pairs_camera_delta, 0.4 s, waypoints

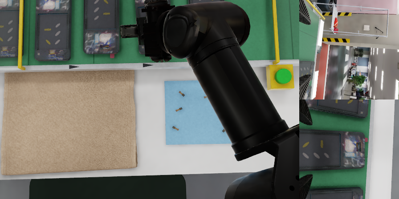R 12 -173 811, -2 -23 97, 100 -9 0, 94. L -548 -64 701, -11 -98 15, 99 -12 -9, 95. Camera 840, -3 -12 -99

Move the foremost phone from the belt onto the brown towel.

R: position x=+1 y=-3 z=+11 rotation rx=-0.1 ry=+0.5 rz=+0.0 grip=-25
